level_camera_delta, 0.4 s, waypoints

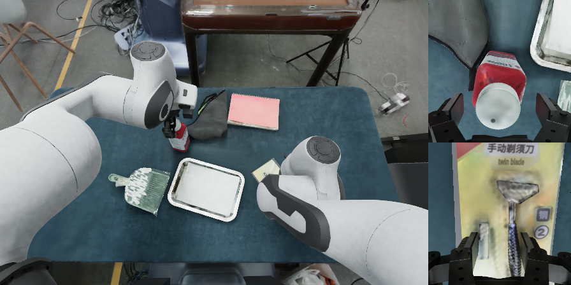R 232 775 175, 0 100 0, -83 0 -56, 40. L -131 680 353, 1 100 0, -7 0 -100, 70. Camera 860, 0 92 39, 100 0 0

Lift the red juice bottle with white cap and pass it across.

R426501501499474501460 L501499502499500501460
